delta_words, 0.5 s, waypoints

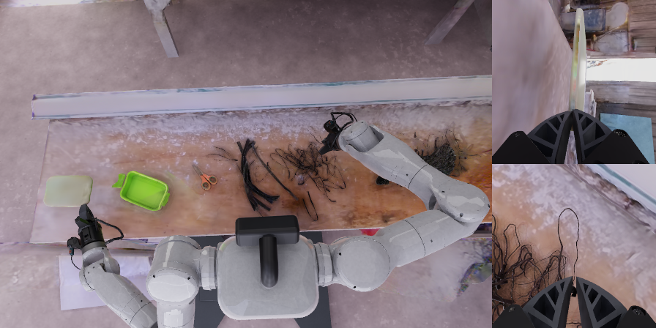R 283 1157 459, -21 90 37, 77 -7 63, 5. L -585 1143 214, -44 25 86, -11 -97 22, 8. Camera 1239, -2 95 31, 100 2 0

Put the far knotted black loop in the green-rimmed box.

R left 166 down 4 away 51 tipnear 1 ccw 11 close 5 L right 0 tipaway 0 close 8
